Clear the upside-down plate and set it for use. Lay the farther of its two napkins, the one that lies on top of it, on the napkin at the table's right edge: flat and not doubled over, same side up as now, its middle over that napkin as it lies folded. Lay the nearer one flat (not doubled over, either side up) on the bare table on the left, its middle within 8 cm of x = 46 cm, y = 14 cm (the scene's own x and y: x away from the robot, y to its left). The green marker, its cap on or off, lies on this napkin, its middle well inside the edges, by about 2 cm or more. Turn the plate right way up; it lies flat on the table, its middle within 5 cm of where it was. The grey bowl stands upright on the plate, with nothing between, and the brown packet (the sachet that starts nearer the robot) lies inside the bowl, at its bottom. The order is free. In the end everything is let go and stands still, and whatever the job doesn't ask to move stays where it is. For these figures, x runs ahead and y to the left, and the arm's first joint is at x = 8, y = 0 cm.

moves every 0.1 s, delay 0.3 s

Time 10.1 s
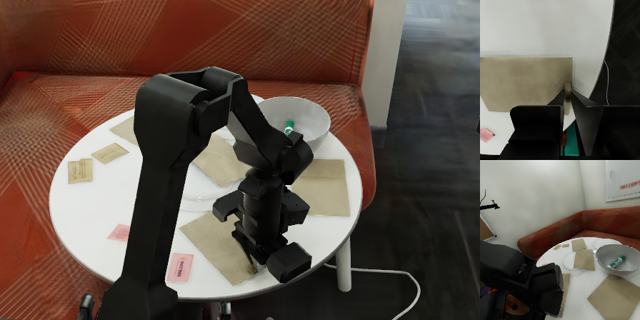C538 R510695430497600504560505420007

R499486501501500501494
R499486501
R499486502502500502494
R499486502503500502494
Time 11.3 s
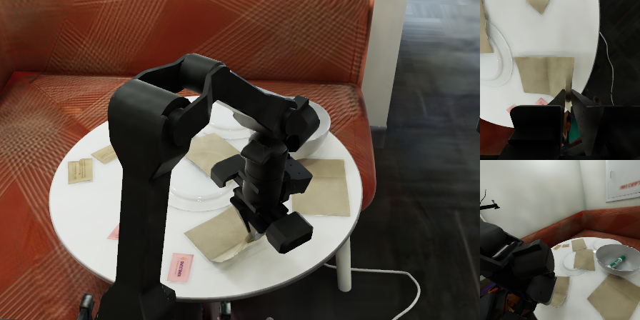C538 R509678432492599510559513420007

R498485503503500502494
R498485503503500502494
R498486502503500502494
R498486503503500502494
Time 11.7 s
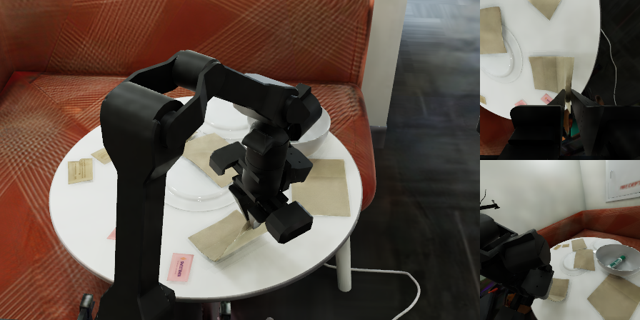C538 R508673433489598514559517421007

R498486503502500502494
R498486503503500502494
R498486502503500502494
R498486503503500502494
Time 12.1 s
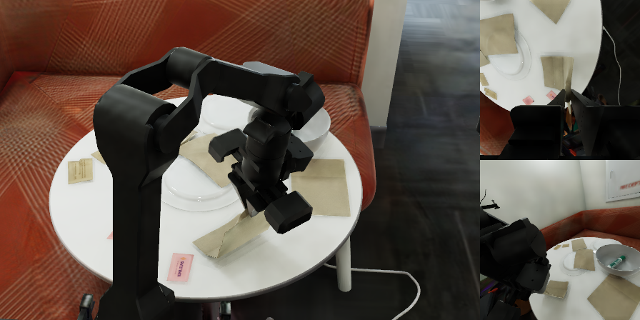C538 R507667435487598517558522422007

R498485503503500502494
R498485503503499502494
R498485503
R498486502502500501494
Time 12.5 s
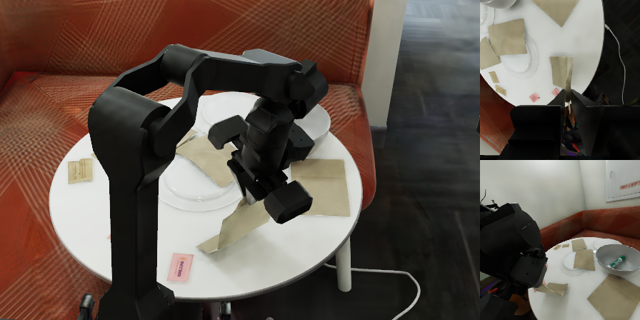C538 R506662436484596521557526422007

R497486502503500502494
R498486503503500502494
R498486503503500502494
R499491502
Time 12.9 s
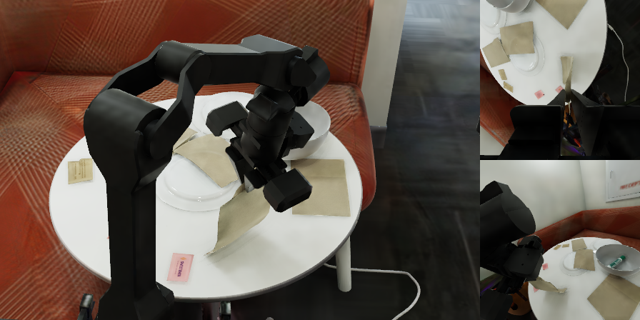C538 R505656437482595524558530424007

R499496501
hold
hold
hold
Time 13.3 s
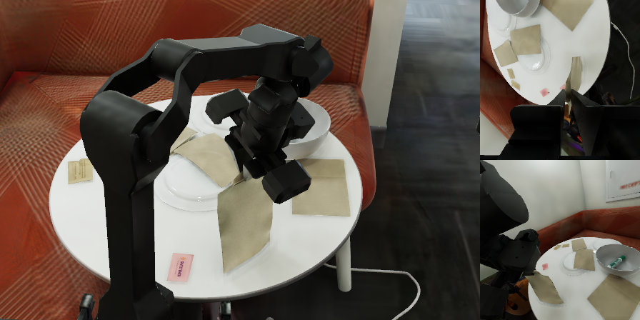C538 R505652437480594527556534425007

hold
hold
hold
hold
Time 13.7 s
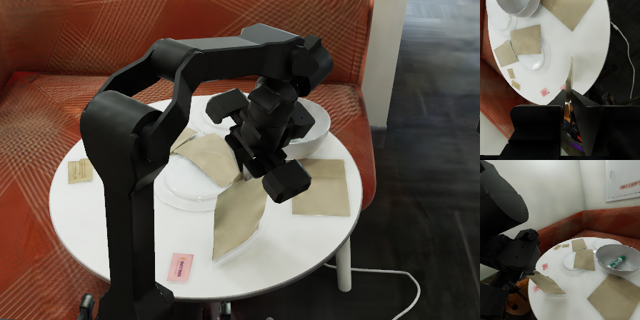C538 R505652437480594527556534425007

hold
hold
hold
hold
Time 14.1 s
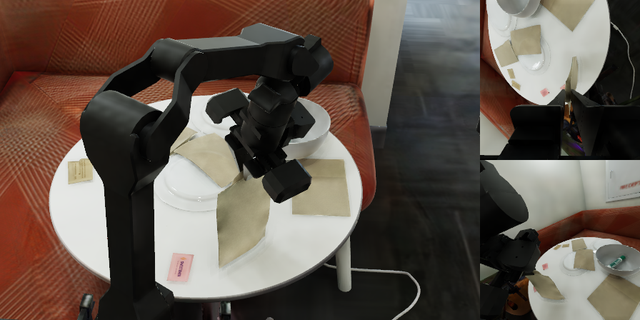C538 R505652437480594527556534425007

hold
hold
hold
hold
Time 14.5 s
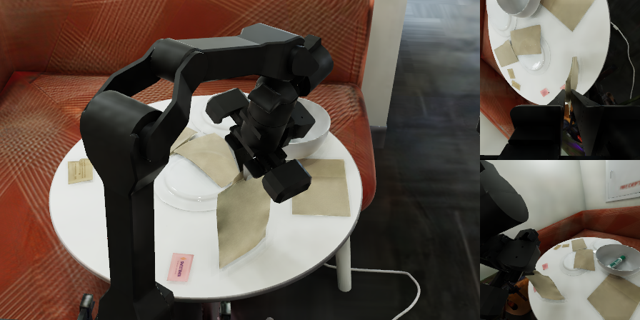C538 R505652437480594527556534425007

hold
hold
hold
hold
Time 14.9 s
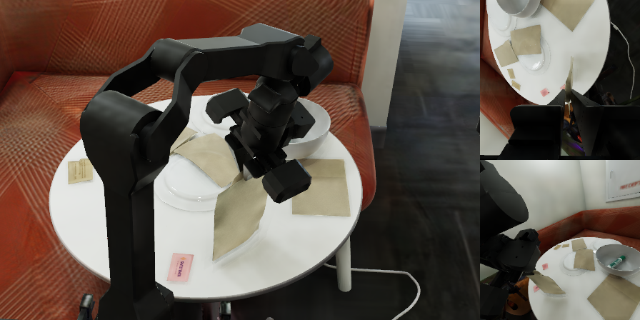C538 R505652437480594527556534425007

hold
hold
hold
hold
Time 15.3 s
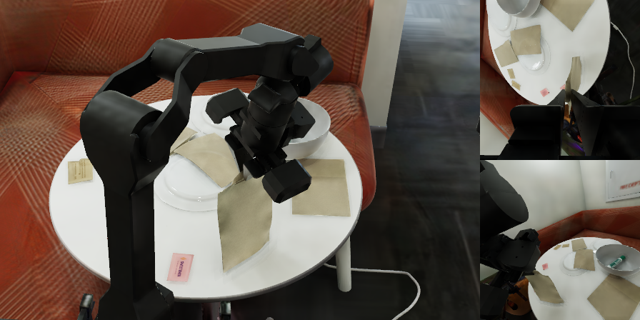C538 R505652437480594527556534425007

hold
hold
hold
hold
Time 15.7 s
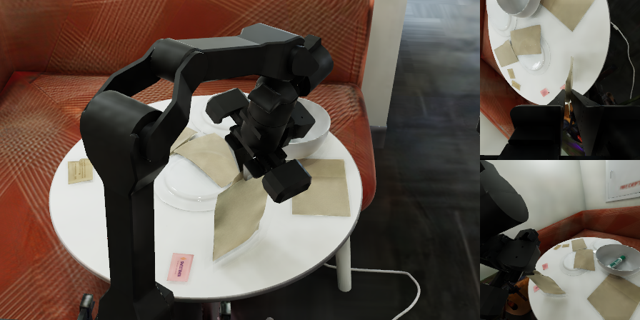C538 R505652437480594527556534425007

hold
hold
hold
hold
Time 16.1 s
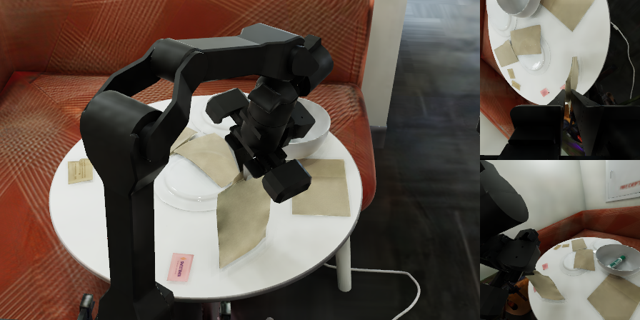C538 R505652437480594527556534425007

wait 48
R499500502499501500494
R499500504498503500494
R498499506497505500494
R498499507496506500494
R497498509496508500494
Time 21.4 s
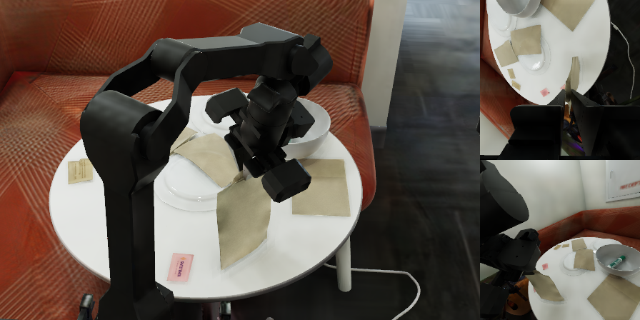C538 R505652438480594527556533424007

R496498511495509500494
R494499512495510500494
R493498514495511499494
R492497515495513499494
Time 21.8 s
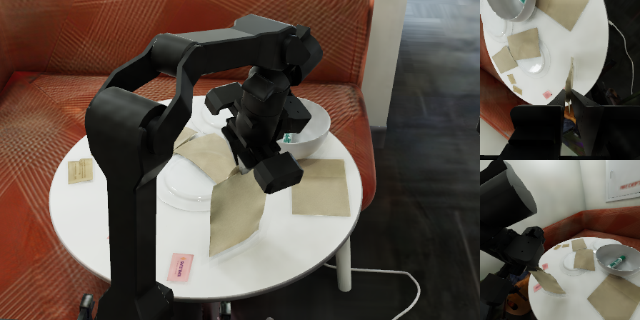C538 R503651441482596523549529417007

R492497517494514498494
R490497517494515498494
R488498518495516498494
R487497519496516497494
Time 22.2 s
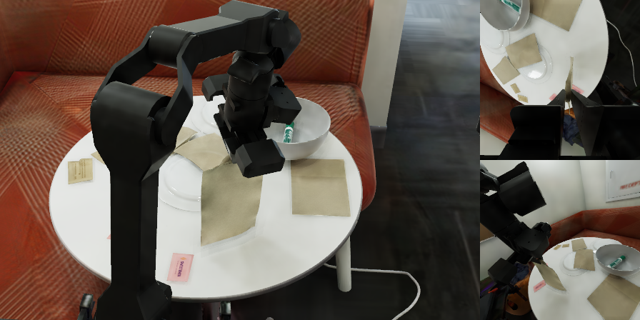C538 R500650447487597519535522409007

R486497519497517496494
R485496520497518496494
R483497520498518496494
R481497520499518496494
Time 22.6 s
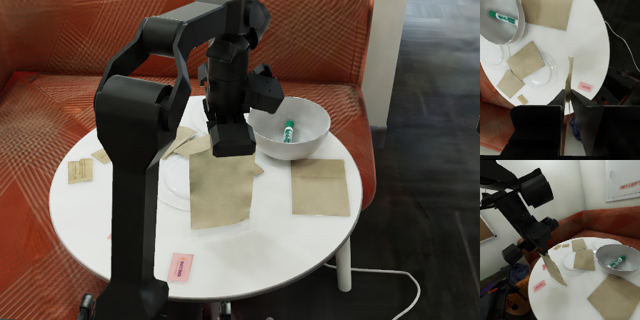C538 R495649454495599514515514402007

R480497519500519495494
R479496519501519495494
R478496518502519496494
R476496517503518496494
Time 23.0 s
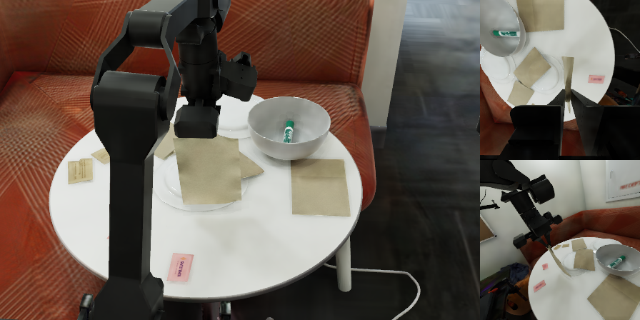C538 R487648462505599511491512401007

R475496516504517496494
R475496515505517496494
R475496514506517496494
R476496514506516496494
